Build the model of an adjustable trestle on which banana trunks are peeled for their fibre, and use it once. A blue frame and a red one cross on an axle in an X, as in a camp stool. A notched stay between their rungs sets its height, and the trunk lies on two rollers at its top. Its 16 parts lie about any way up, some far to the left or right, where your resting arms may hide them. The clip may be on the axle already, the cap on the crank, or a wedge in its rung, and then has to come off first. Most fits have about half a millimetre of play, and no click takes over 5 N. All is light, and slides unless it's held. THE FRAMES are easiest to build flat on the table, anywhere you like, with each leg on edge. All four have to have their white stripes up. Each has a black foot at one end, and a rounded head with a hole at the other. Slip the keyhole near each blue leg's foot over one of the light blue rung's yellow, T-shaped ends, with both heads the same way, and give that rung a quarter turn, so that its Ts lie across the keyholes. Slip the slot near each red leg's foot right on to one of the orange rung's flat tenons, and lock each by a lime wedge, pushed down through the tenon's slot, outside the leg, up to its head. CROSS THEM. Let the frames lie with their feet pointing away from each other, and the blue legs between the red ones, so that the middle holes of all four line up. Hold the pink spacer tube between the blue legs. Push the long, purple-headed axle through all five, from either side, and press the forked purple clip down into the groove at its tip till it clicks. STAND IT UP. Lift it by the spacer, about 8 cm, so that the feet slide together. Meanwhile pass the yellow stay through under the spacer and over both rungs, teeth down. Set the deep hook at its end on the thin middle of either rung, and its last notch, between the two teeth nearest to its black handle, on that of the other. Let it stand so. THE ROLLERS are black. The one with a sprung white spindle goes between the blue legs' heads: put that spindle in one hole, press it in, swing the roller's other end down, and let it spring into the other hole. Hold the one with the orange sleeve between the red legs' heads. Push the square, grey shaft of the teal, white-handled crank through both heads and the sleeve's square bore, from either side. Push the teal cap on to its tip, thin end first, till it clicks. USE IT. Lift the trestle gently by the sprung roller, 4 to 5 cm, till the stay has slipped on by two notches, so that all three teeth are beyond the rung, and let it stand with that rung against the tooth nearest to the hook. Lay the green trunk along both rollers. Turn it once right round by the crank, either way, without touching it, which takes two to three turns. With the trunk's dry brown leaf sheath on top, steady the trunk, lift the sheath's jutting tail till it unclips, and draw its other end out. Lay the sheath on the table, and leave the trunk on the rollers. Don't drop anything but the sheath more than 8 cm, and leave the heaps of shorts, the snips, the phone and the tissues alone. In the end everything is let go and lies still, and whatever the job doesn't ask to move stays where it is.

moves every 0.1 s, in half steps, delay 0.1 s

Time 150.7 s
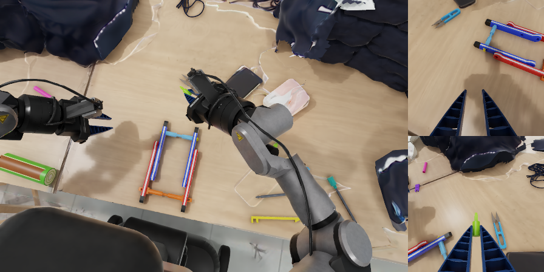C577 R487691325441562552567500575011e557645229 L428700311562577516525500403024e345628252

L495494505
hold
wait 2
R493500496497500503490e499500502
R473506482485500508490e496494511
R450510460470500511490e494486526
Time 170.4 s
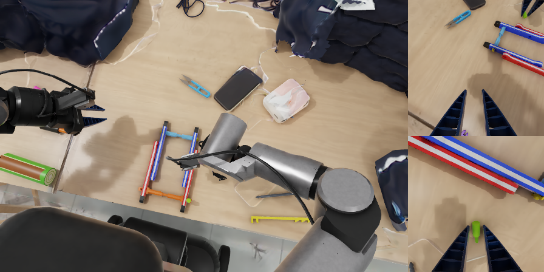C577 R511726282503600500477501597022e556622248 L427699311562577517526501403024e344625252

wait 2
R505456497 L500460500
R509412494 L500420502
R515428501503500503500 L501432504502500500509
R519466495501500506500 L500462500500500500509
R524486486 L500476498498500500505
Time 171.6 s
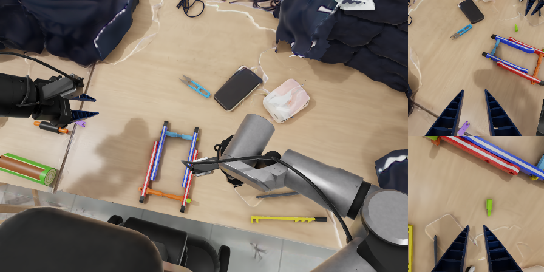C577 R519712275496600498475501597022e566613239 L427680311562577517526500403033e342614253

R519490492501502504500 L500490500
R520488487499500506500
R523488484
R524488486499502504500
R521490485499500506500
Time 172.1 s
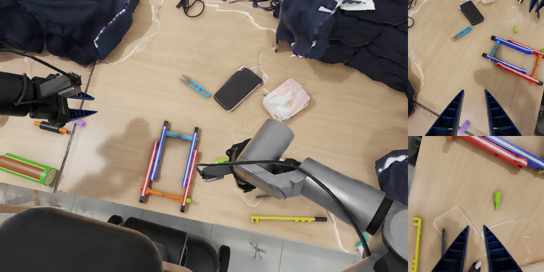C577 R524709271492600497475501597022e571609232 L427679311562577517526500403033e342613253

R524490486499500506500
R523488484
R521490491500502502500
R518490490499500504500
R520490487499500506500
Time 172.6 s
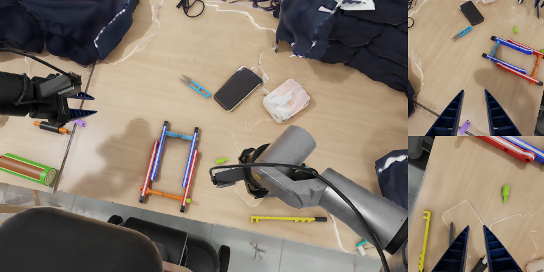C577 R529707268489599496475501597022e574606226 L427679311562577517526500403033e342613253

R524490486
R523488484499500504500
R522488487499500506500
R526490490499502504500
R526490488499502504500
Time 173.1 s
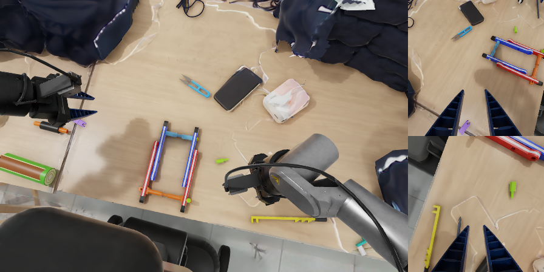C577 R535704263483598494474501596022e577603219 L427679311562577517526500403033e342613253

R521490491
R519492492500502502500
R516492490
R516492490499500504500
R513492493
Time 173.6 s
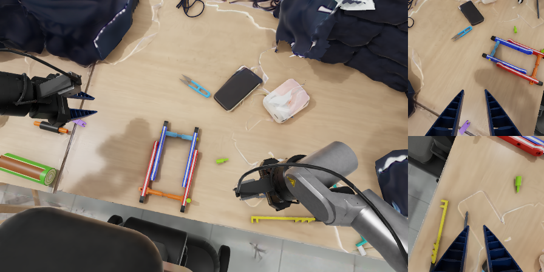C577 R538702260480598493473501596022e578600214 L427679311562577517526500403033e342613253

R516494496
R514494497
R511494495500500502500
R509494496
R512494497500502502500
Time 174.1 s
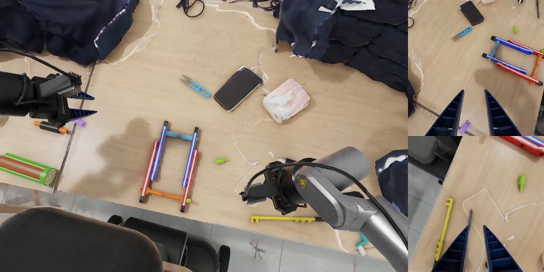C577 R541701258479597493473501596022e578599211 L427679311562577517526500403033e342613253

R510494500
R512496499
R510496498500500502500
R510496498
R512496499
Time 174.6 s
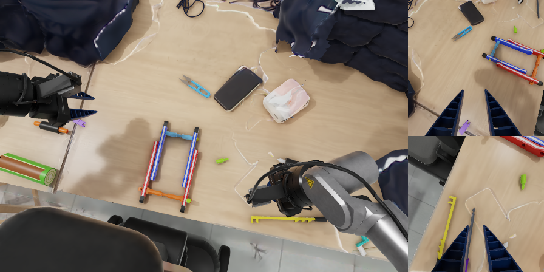C577 R543700257477597493473501596022e579597209 L427679311562577517526500403033e342613253

R510496498500502502500
R510496498
R510496498
R510494500500500500500
R508496500
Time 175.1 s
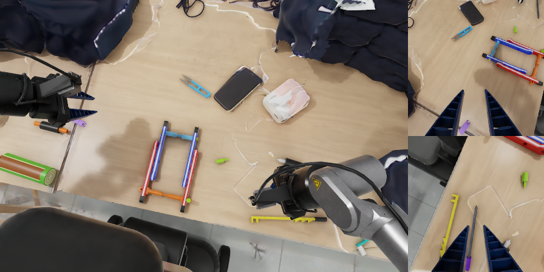C577 R545700256476597493473500596022e579597207 L427679311562577517526500403033e342613253

R506498501
hold
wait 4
L502504501500498500500e500504500
L510512506497494497500e503516503
L525526511494488493500e509532510
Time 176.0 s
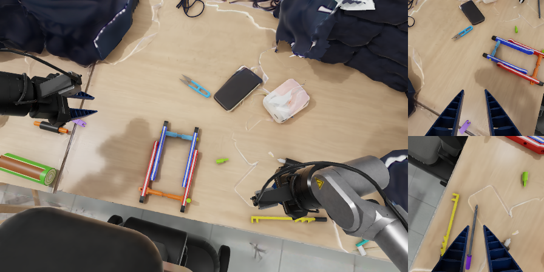C577 R545699256476597493473500596022e579596207 L428680312562577517527500404033e342614254

L541540517491484488500e517550519
L561548515489484486500e527562527
L580556510485484487500e539570536
L603560501484486485500e551574544
L623560490484490485500e563572549
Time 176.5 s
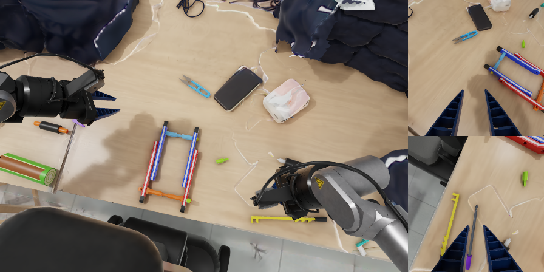C577 R546699256476597493473500596022e579596207 L441691315566573519541487410033e349626260

L642560473485496487500e577566556
L655554460486502491500e590558561
L659550443488510494500e600548561
L656542429493514496500e605536556
L645538419497516497500e606524549
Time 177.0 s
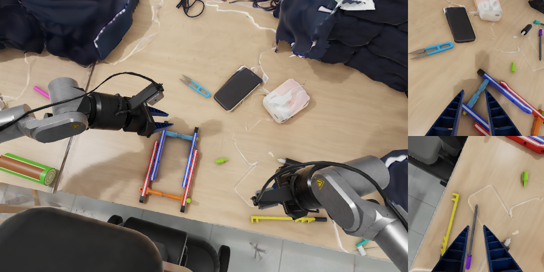C577 R546699256476597493473500596022e579596207 L477705307571569512541473413033e370640274

L632532414502520500500e605514543
L612528415502520501500e599504537
L591524421504520501500e586498527
L569520433506518501500e572496518
L547516448504514501500e554496512
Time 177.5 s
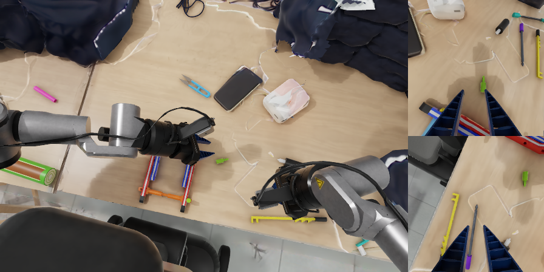C577 R546699256476597493473500596022e579596207 L507713286572569502527474407033e393643284

L529510467502510501500e534498506
L513504485e517500502
L506502492
L504502493
L504502493
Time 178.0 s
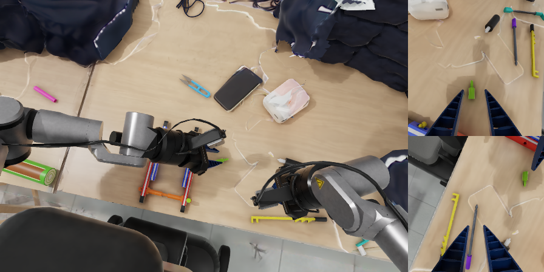C577 R546699256476597493473500596022e579596207 L510714283571570500524476406033e399642285

L504502493
L504502493
L503502495
hold
hold
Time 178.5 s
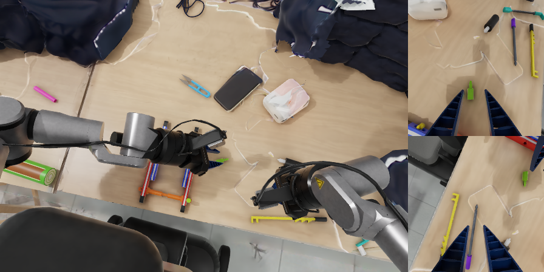C577 R546699256476597493473500596022e579596207 L510715282572570500523476406033e399642285

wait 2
L500512500502500500491
L500524500502500500491
L499530496500500502494
L500530498
L500528498
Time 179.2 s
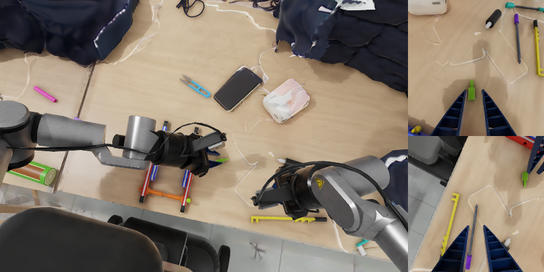C577 R546699256476597493473500596022e579596207 L511720282571570500523477406024e400645283

L498530499502500500500
L500518498
L500516498
L500518502
L498516500500500502488
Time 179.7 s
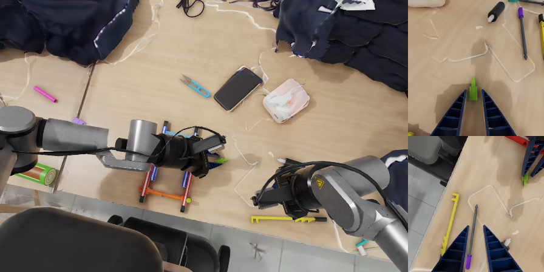C577 R546699256476597493473500596022e579596207 L510725282572570501523478405023e401647282

L500508498500500502488
L501502498500500500482
L500500500500500500487
L498500500500500500489
L498502500500500500489
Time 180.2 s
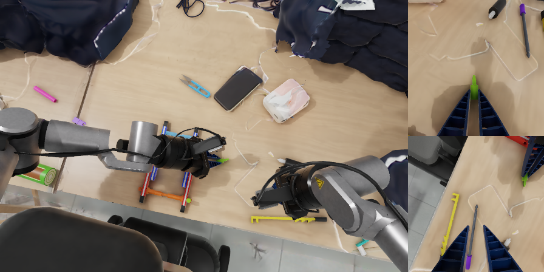C577 R546699256476597493473500596022e579596207 L511726282571570501523478405011e401647282

L498502500500498500489
L499456502
L498410500
L502384510
L500386510
L500432510
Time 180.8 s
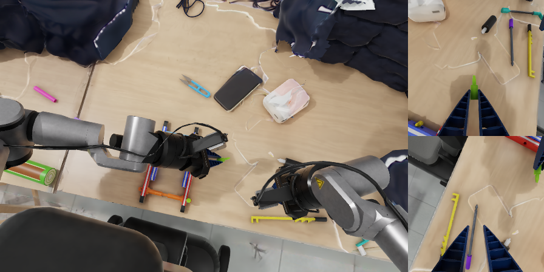C577 R546699256476597493473500596022e579596207 L510707281571571500523477406011e399642285

L500474510
L496498507
L497498507
L497498507
L497498507
L499498506
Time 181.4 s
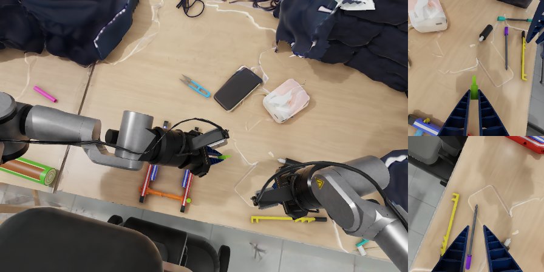C577 R546699256476597493473500596022e579596207 L510704281571570501523478405011e398639287

L501498504
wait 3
L496500501499500502490e500494502
L484504504492496508490e499488506
L469508507487490515490e498478511
L457508508482486521490e497470513
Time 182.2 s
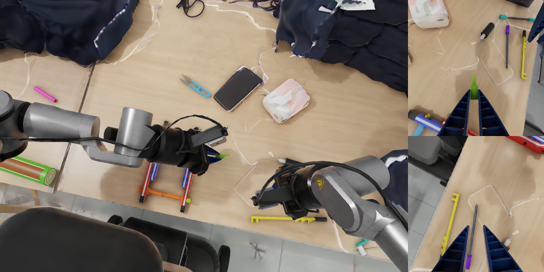C577 R546699256476597493473500596022e579596207 L507705283567574500529474408011e397636288

L445504502475484526490e496462517
L436498496472480531490e496456517
L429492496473478533490e496452517
L425484487471478535490e495450515
L424474483471478535490e495448513
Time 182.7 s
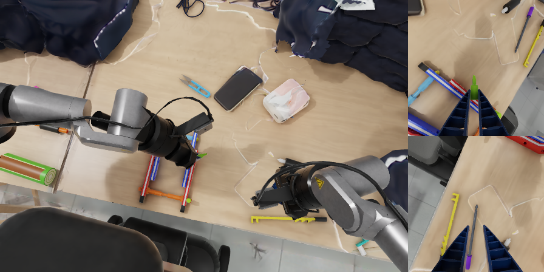C577 R546699256476597493473500596022e579596207 L490704281544589489555464425011e396625292

L429466476473482533490e494450512
L433462475474484531490e494452508
L440462473477484526490e493458506
L449464477483486523490e493464504
L462472478486492518490e497474503
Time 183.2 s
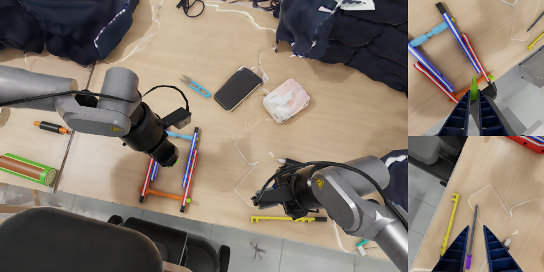C577 R546699256476597493473500596022e579596207 L473694274523594474575465444011e395615294

L478482487492496510490e500484502
L491494496e500494500
L495500497
L497502497
hold
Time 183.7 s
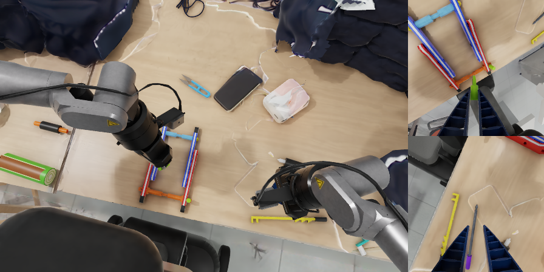C577 R546699256476597493473500596022e579596207 L471691273520594471577467446011e395612295

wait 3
L492510494495498505490e504504499
L474532484481488517490e510516500
L456558469464476531490e518530500
L443574456454468541490e528542498
L440576452453462546490e530546495
L443568456455460543490e529546493
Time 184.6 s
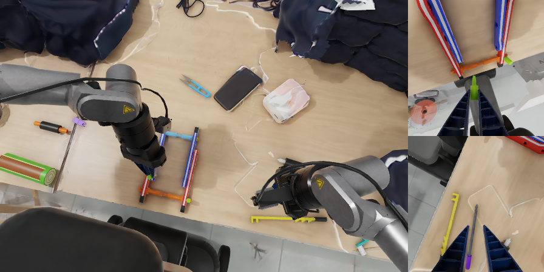C577 R546699256476597493473500596022e579596207 L459705265504584445595479476011e398618294

L453556466462464540490e527542492
L466542477472472531490e525536492
L484526483484484518490e517524494
L496512493493494506490e510512498
L503502495
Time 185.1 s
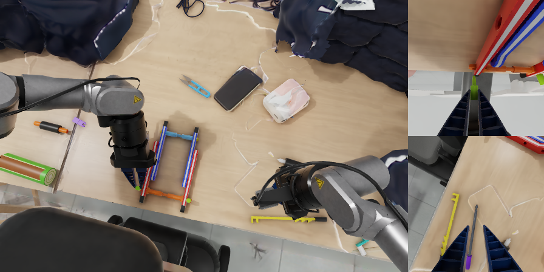C577 R546699256476597493473500596022e579596207 L451713260501570429600499500011e402626293

L503502497
L503502497
L503502497
L503500497
L503500497
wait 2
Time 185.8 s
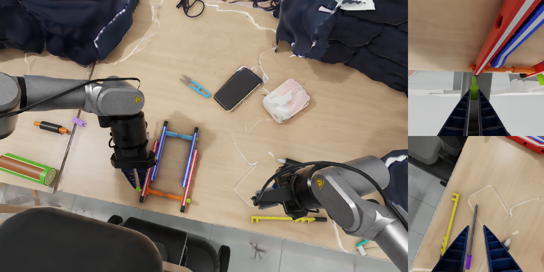C577 R546699256476597493473500596022e579596207 L451713260501570429600499500011e403626293

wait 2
L498504500
L496506501500498502490
L496506499
L496506499
L498508500e509492502
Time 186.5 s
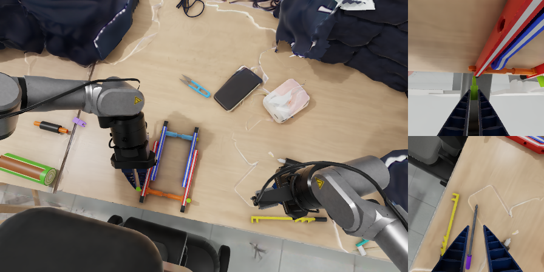C577 R546699256476597493473500596022e579596207 L451714260501570429600499501011e403626293

L498508500e511492504
L500504502
L504504501
L504502501
hold
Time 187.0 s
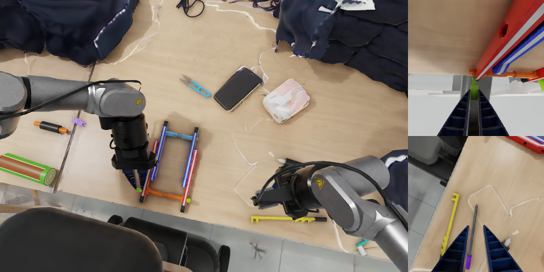C577 R546699256476597493473500596022e579596207 L451716260501570429600499501011e405626293

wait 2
L500504502
L500508502
L500508498
L500508498
L500510498
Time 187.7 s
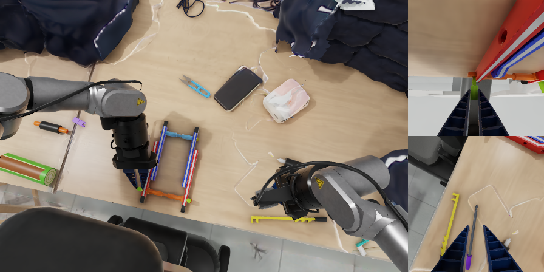C577 R546699256476597493473500596022e579596207 L451717260501570429600499501011e405627292

L500510498
L500510500
L500510500
L498506499
hold
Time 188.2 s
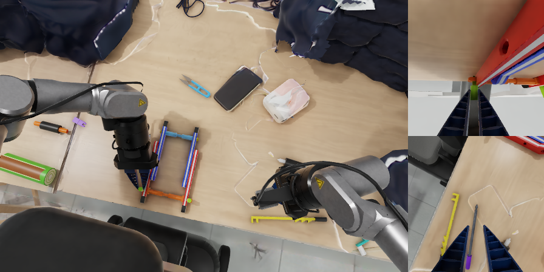C577 R546699256476597493473500596022e579596207 L452719260501570429600499501011e406628292

hold
hold
L498502500500500500514
L500502500500500500511
L500500500500500500508
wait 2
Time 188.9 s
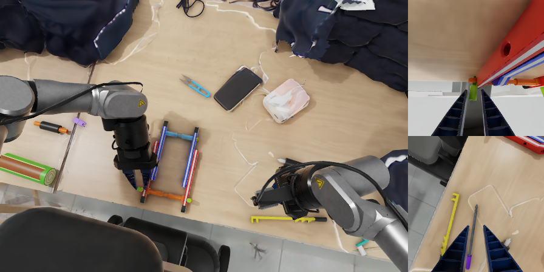C577 R546699256476597493473500596022e579596207 L451720260501570429600499501022e405626292

hold
L500458500
L500418500
L500398510
L500398508
L502398508
L502398508e487412505
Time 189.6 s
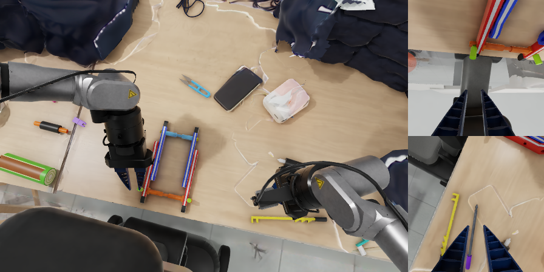C577 R546699256476597493473500596022e579596207 L451699259500570428600500500022e400614295

L502398508501500498520e490406500
L498402511504500499520
L497442507502498501510
L499482506
L499498502
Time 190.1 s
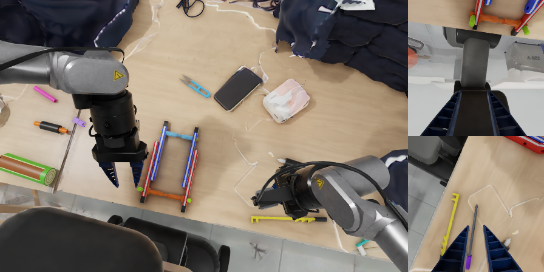C577 R546699256476597493473500596022e579596207 L452679259501570429600500500041e398598295

L499498504
L499498504
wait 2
L500500502501500498500e498498500
L499500502e498498500
L497502503501504496500e500500500
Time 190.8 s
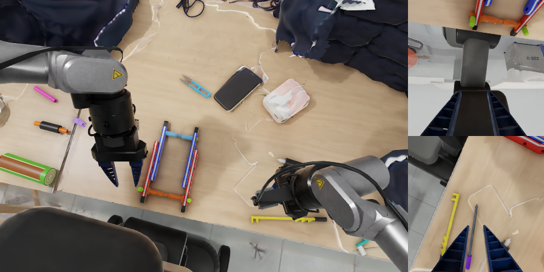C577 R546699256476597493473500596022e579596207 L451679260501570429600499501041e397598295

L497504503503508493500e500502500
L495508505503508493500e498502500
L493508506502510491500e498504500
L492512508504512491500e496504499
L490512511506514488500e494504499
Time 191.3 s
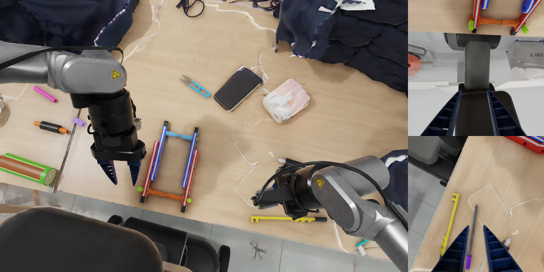C577 R546699256476597493473500596022e579596207 L450680261500572431599492492041e397598295

L490512511505514487500e494502499
L488514511505516485500e494502499
L486516511505518485500e494504499
L485518514507520484500e492506500
L483520516507522484500e492506500
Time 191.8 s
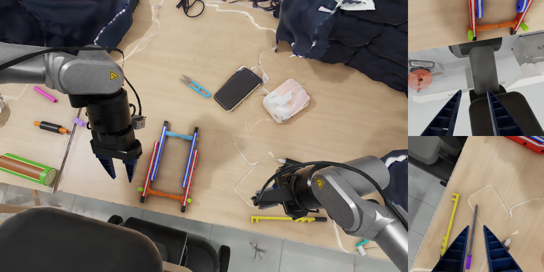C577 R546699256476597493473500596022e579596207 L446684265499576435595480475041e395599295

L485518516506524482500e492506500
L483518516506526480500e491504498
L482520519508526480500e489504498
L478522521508528480500e489506498
L478522520508530480500e489506498
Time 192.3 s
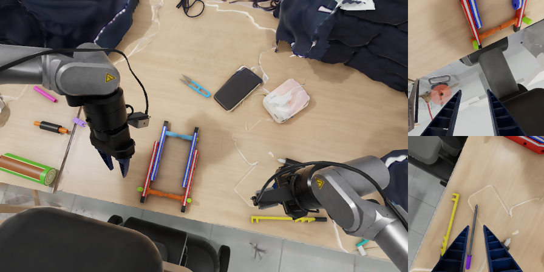C577 R546699256476597493473500596022e579596207 L441689270497580440580466450041e393600294

L478522520508532480500e489506498
L478522521508534480500e489506498
L476524522506534480500e489508498
L477524524505536478500e489506498
L475524526508538480500e487506499
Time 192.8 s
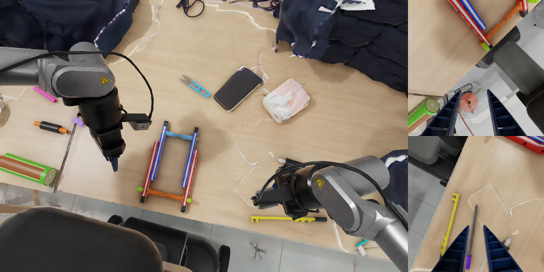C577 R546699256476597493473500596022e579596207 L436694275494584446555458428041e391601294

L471524527508540480500e487506497
L473522525506542480500e487506497
L471524527506542482500e487506497
L471524527506544480500e487506497
L472522529506544480500e485506497
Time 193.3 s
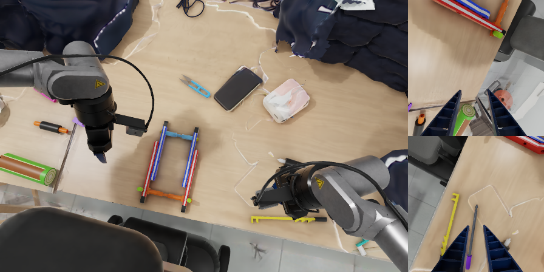C577 R546699256476597493473500596022e579596207 L428701284490589455510456411041e388603293

L470522530504546483500e487506497
L470522530505548485500e489508496
L468522532505548485500e487506497
L470520530503548485500e487506495
L468520530503548487500e487506495
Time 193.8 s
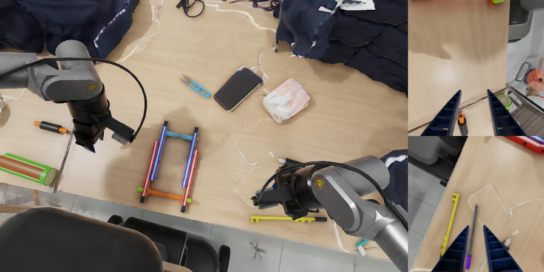C577 R546699256476597493473500596022e579596207 L420706292485592464462462416041e385605293

L468520532503550487500e487506495
L468518532502552489500e487506495
L468518530502552489500e487508495
L468516532502552489500e485506495
L468516530500554492500e487506495
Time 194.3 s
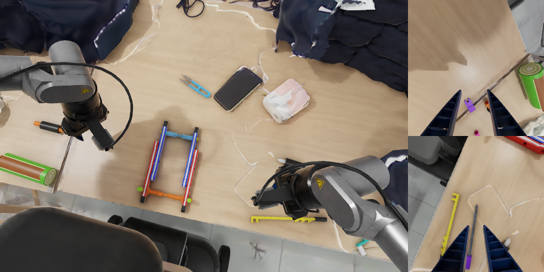C577 R546699256476597493473500596022e579596207 L411711301480595475423469444041e382606292

L470516530499554494500e489508496
L470514530499554494500e488506494
L468512530499552496500e487506495
L468512528498552499500e487506495
L469512526496554499500e488506494
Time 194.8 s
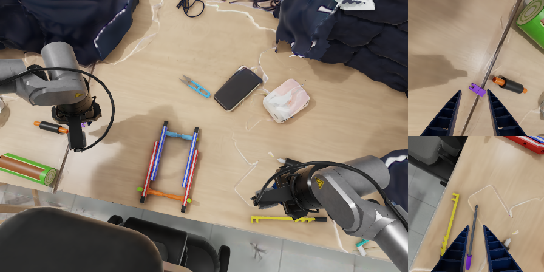C577 R546699256476597493473500596022e579596207 L404714309474595485405472485041e379607290

L468510528496554499500e487504495
L468508528496552501500e486504493
L467508526495552503500e488506494
L470508523493552504500e488506494
L471506525493550504500e488504494
